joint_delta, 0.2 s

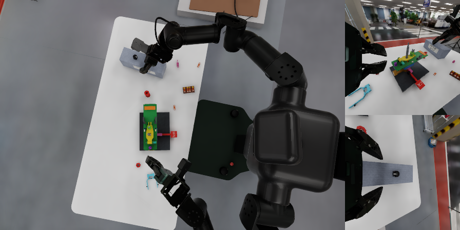R joints -55 -44 49 -72 -96 53 -43, 616 -321 81, 50 -5 -86, -11 -99 0, 94. L joints -14 76 -39 -140 -20 32 -27, 449 183 168, 66 -39 -65, -63 18 -75, 18. Camera 368 57 1193, 2 -11 -99, -98 -22 1

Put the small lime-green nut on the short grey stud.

R496509507517515496515500 L500500500500500500500499
